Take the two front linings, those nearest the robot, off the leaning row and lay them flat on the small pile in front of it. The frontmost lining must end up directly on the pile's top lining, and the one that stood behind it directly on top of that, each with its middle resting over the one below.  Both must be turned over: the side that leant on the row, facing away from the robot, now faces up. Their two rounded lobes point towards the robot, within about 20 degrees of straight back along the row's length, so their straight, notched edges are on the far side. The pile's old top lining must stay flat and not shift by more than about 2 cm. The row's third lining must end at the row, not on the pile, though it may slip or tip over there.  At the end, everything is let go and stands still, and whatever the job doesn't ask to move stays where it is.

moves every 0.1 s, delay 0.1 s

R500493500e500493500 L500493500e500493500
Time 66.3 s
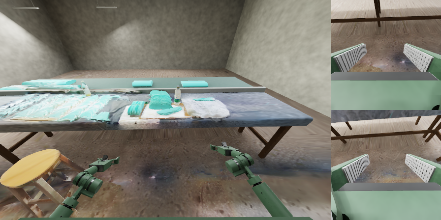C534 R605688395500566575600503498086e612643256 L395703378499567574600502499087e390646237 E500534

R500486500e500486500 L500486500e500486500
R500482500e500482500 L500482500e500482500
R500482500e500482500 L500482500e500482500
R500482500e500482500 L500483500e500482500
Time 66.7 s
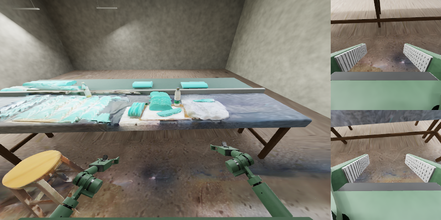C534 R605688395500566575600503498086e612644256 L395703378500567574600502499086e390648237 E500534

R500482500e500482500 L500483500e500483500
R500482500e500483500 L500482500e500483500
R500482500e500482500 L500482500e500482500
R500482500e500482500 L500482500e500482500
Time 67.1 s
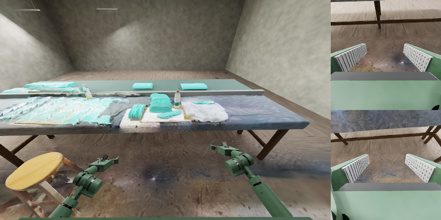C534 R605688395500566575600503498086e612644256 L395703378499567574600502499086e390648237 E500534

R500482500e500482500 L500482500e500482500
R500483500e500482500 L500483500e500483500
R500483500e500483500 L500483500e500483500
R500482500e500482500 L500482500e500482500
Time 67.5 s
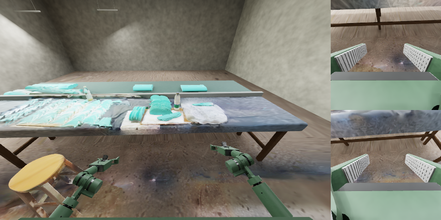C534 R605688395500566575600503498086e612644256 L395703378499567574600502499086e390647237 E500534

R500482500e500482500 L500482500e500482500
R500482500e500482500 L500482500e500482500
R500483500e500483500 L500483500e500483500
R500482500e500482500 L500482500e500482500
